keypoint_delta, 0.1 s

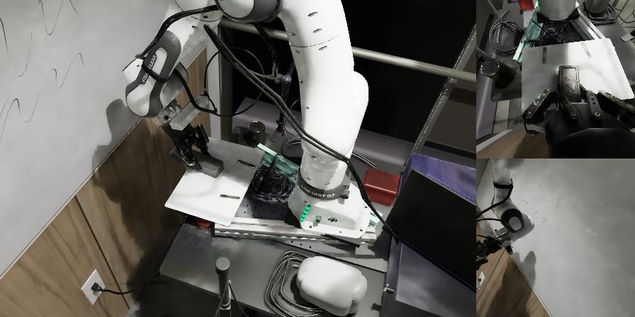R -102 869 779, 53 79 -29, -49 1 -87, 49. Camera 947, 0 74 67, 100 0 0

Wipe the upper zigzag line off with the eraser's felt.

R505427496456517479496516548
